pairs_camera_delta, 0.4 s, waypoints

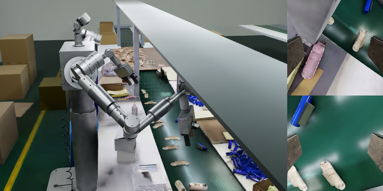R 238 224 1590, 19 90 40, -36 44 -82, 78. L -79 -95 2321, 59 74 34, 59 -10 -80, 78. Camera 842, 0 -94 -34

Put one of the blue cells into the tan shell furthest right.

R: position x=+59 y=+8 z=+50 rotation rx=-6.2 ry=+23.7 rz=+10.4 grip=-1 | L: position x=+0 y=+0 z=+0 rotation rx=+0.0 ry=+0.0 rz=-0.1
